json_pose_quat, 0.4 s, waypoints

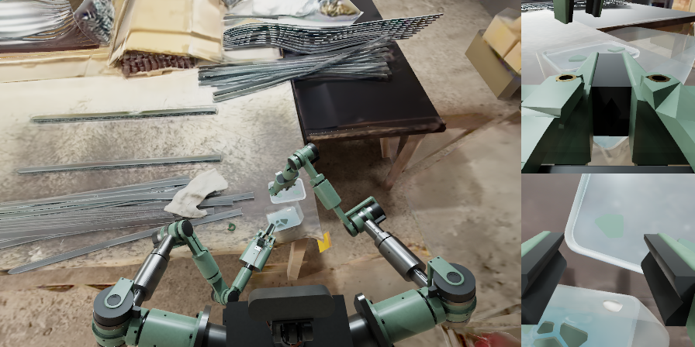R 585 -58 93, 23 9 -97, 39 -92 0, 47. L 414 -3 79, 85 -51 -12, -52 -86 1, 0. Camera -117 48 1321, 55 -1 -84, -6 -100 -2
{"right": {"position": [0.585, -0.058, 0.093], "rotation": [0.024, -0.972, -0.197, -0.123], "gripper": 0.047}, "left": {"position": [0.414, -0.003, 0.079], "rotation": [0.179, 0.723, -0.199, 0.637], "gripper": 0.000}}

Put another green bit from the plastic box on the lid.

{"right": {"position": [0.578, -0.058, 0.095], "rotation": [0.024, -0.976, -0.184, -0.115], "gripper": 0.049}, "left": {"position": [0.415, -0.003, 0.079], "rotation": [0.179, 0.723, -0.198, 0.638]}}
